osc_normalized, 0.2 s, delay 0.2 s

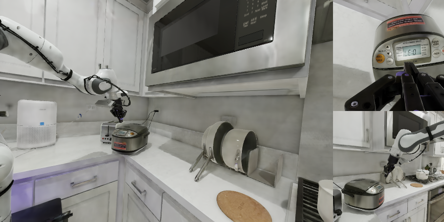R 503 212 263, 37 17 -91, -38 92 2, 0. Camera 136 -621 381, 69 72 -3, 72 -69 7

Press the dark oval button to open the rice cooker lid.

[0.063, 0.082, -0.002, 0.012, -0.046, 0.045, 1.00]
